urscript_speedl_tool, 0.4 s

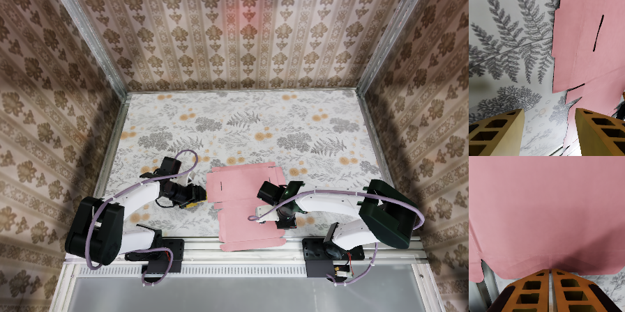R 144 932 268, 0 100 0, -2 0 100, 0. L -158 914 341, 58 82 3, 81 -58 12, 42. Camera 946, -3 86 50, 100 3 0

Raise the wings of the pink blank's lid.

speedl(in_tool([0.000, 0.000, 0.000, 0.00, 0.00, 0.00]), a=5) # right
rq_move(255) # right
speedl(in_tool([0.004, -0.009, 0.010, -0.03, 0.00, 0.01]), a=5) # left
rq_move(144) # left
